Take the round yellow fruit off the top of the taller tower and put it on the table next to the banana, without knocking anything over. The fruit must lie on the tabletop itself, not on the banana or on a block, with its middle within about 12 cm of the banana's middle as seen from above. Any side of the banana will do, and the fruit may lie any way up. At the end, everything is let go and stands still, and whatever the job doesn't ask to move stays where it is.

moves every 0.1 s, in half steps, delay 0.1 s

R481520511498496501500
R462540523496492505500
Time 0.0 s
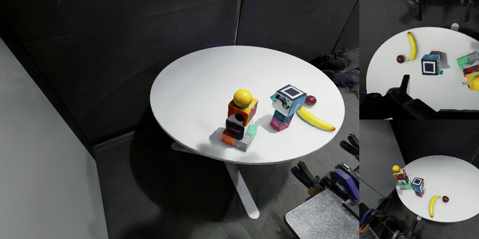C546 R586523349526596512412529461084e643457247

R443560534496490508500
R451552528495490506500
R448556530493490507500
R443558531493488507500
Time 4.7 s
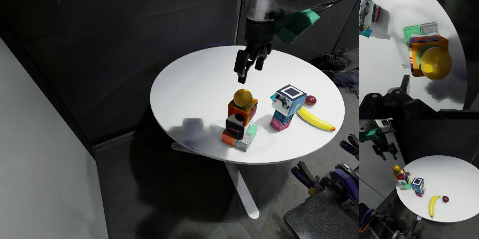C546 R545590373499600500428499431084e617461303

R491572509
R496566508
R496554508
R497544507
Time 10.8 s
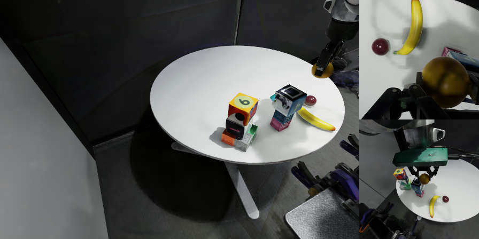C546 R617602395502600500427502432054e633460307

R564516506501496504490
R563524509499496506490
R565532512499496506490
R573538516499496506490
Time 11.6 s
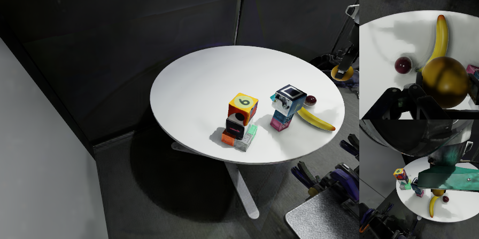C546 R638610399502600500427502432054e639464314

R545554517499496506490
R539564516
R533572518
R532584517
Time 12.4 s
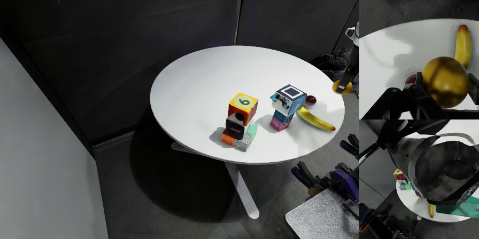C546 R648630401501600499427501432054e643475329

R511574509
R511580509
R510582510
R509588509
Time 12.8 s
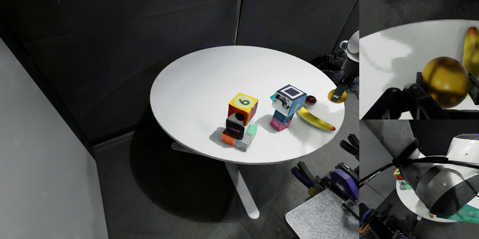C546 R648642401501600499427500432054e644483337

R506574508
R506570508
R506560508
R507552510
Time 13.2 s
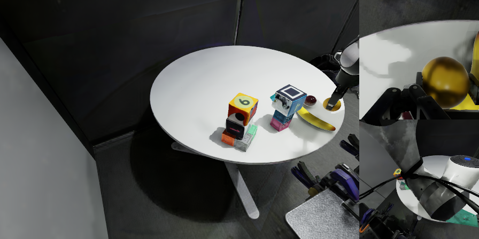C546 R649653401501600499427500432054e645491342

R506544508
R507538507
R506530505
R506526505
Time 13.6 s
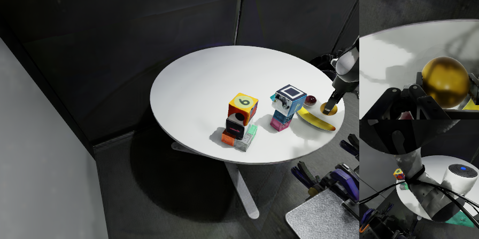C546 R649658402501600499427500432054e645496345

R505524504
R505522504
R505522504
R505516504
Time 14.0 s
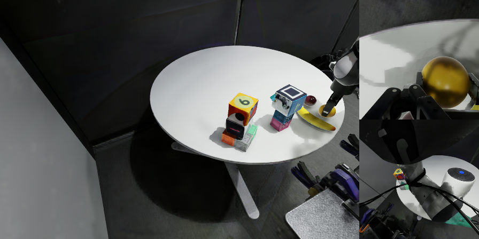C546 R649661402501600499427500432054e645498347

R505512504
R505506504
R506506501
R506506501
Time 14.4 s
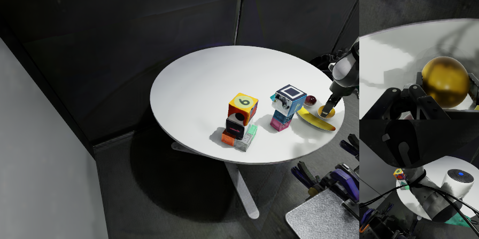C546 R649662402501600499427500432054e645499347

R506504501
R506506501
R504504499
R502506499
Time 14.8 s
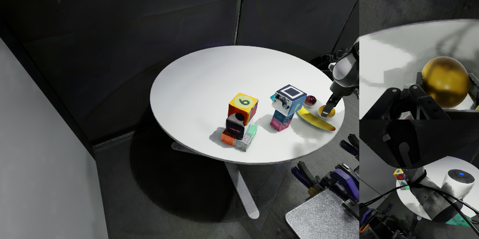C546 R650662403501600500428500431054e646499347

R499506498
R499506498
R498504497
R499502498500500500520
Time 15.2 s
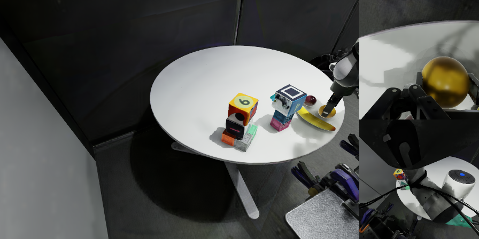C546 R650662403500600500428500430054e646499347

R500498500500500500520
R500494500500500500520
R500488500500502500514
R498438501500502500505
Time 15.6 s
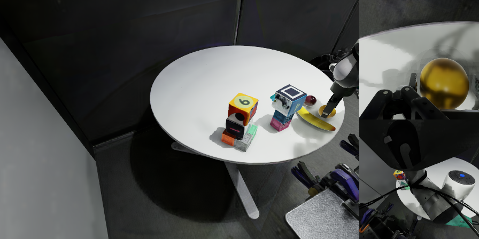C546 R650663402500600500428500430074e646499347

R497388502
R497342500500500500510
R493358487497500500510
R491342474494500502510
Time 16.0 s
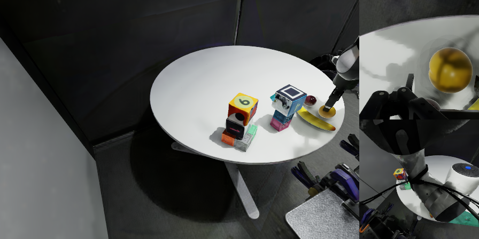C546 R651651407501600503428503431083e646492343

R490384465494500502500
R490420463494500502500
R490452463493500500500
R490472465493500500500
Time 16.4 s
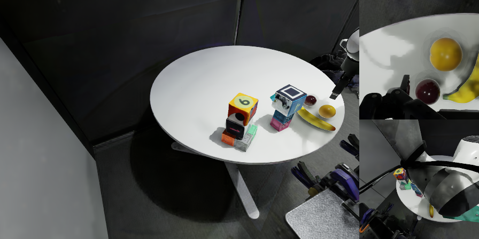C546 R651640406501600503428502431084e646483337

R491478470493500500500
R491476474494500502500
R493476480
R495478486
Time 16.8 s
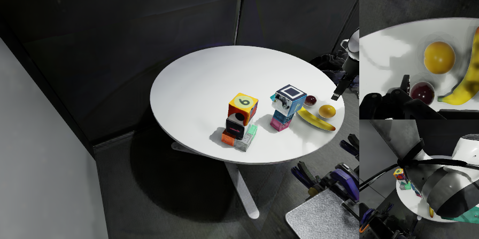C546 R650639404500600500428500430084e646481335

R497486492
R499494496
hold
R501506502
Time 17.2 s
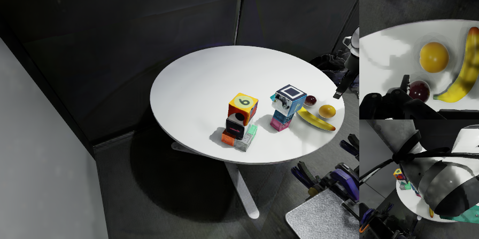C546 R650636402500600500428500430084e645479333

R501506504
R499506506
R499506506
R499506506
R499506506
R501506504
R501506504
R501506504
R502504506
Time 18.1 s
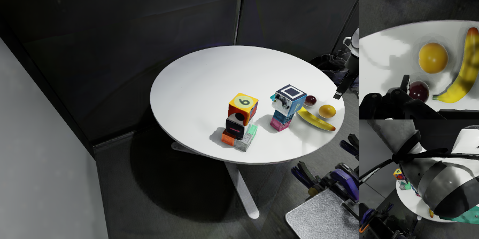C546 R650636402500600499428499431084e646479333

R500504507
R502502506
R501500504
hold
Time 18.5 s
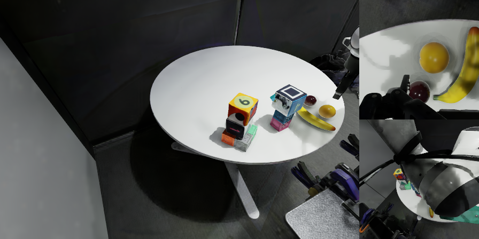C546 R650637403500600499428499431084e646480334

hold
hold
hold
hold
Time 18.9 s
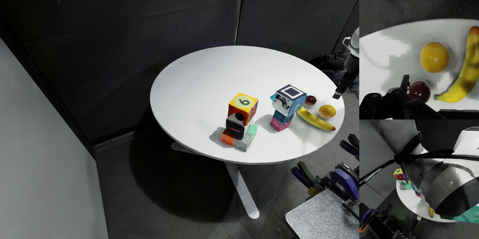C546 R650637403500600500428500431084e646480334

hold
hold
hold
hold
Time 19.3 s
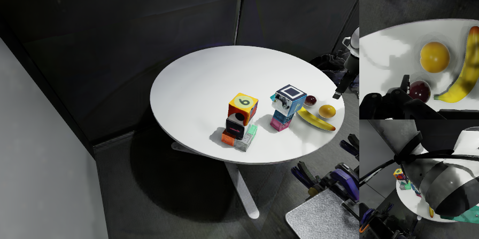C546 R650637403500600500428500431084e646480334

hold
hold
hold
hold
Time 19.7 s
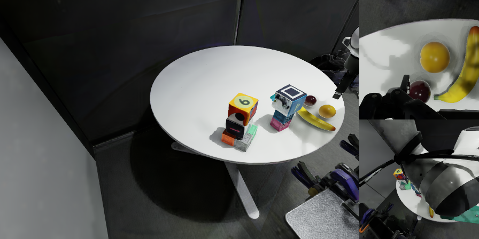C546 R650637403500600500428500431084e646480334

done
